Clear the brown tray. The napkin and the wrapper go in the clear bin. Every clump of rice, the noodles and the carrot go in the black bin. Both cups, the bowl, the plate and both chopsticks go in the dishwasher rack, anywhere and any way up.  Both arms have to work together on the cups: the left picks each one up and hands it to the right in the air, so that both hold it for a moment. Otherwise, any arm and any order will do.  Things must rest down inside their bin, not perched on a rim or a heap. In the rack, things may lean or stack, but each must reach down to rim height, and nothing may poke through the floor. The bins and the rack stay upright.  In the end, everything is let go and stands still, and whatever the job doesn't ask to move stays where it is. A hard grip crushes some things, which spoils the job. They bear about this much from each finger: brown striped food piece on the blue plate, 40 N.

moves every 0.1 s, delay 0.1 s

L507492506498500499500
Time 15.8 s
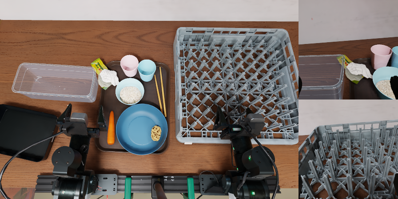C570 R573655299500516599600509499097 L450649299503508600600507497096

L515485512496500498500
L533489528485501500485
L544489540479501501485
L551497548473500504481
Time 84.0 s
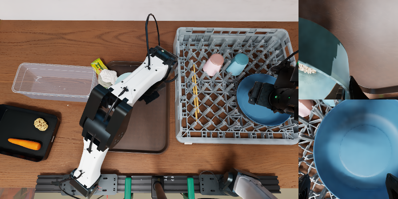C570 R594646306512591540595500469080 L488678314457590490557519420004

L497502499
L497502499
L497502499
L497502499
L497502499
L497501500
L498501500
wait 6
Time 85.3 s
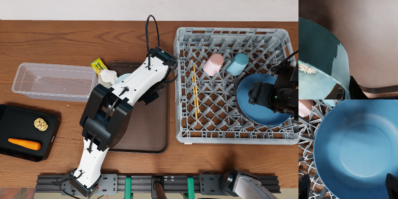C570 R594646306512591540595500469080 L487679314456589490556519420004

hold
hold
hold
L501480501508500498497
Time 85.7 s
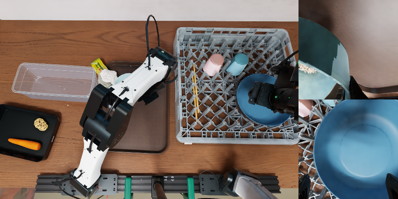C570 R594646306512591540595500469080 L487679314455589490556519420004

L502460502515500496497
L490434500524495491497
L479412499531489485497
L458423485524477484497
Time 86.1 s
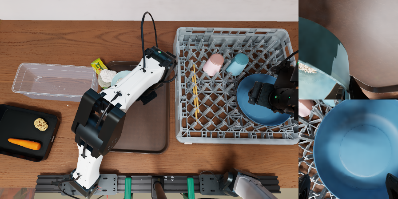C570 R594646306512591540595500469080 L484666313461592503560529426004

L440446474514467484497
L428477471505459486497
L428493470501456486497
L429497472503453485497
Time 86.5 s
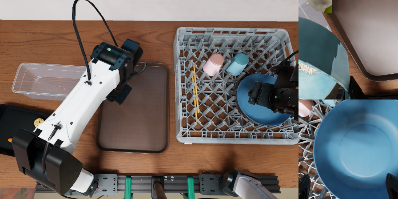C570 R594646306512591540595500469080 L459655306470595501588528460004

L429495474506452485497
L429493479511450486497
L429492486515450488497
L426493501516455490497
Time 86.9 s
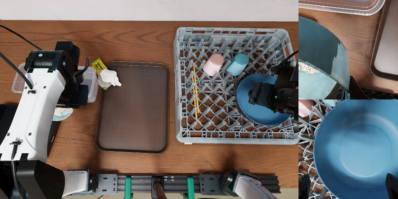C570 R594646306512591540595500469080 L431655299483598493597518518004

L424494515516460492497
L424493524516467494497
L424491530516472495497
L425488531516475497497
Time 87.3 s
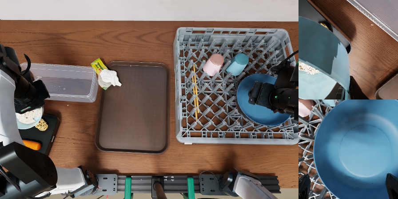C570 R594646306512591540595500469080 L402656302489599499579509560004

L424487534517477499497
L425487534516478499497
L426488532515478499497
L426493533514478498497
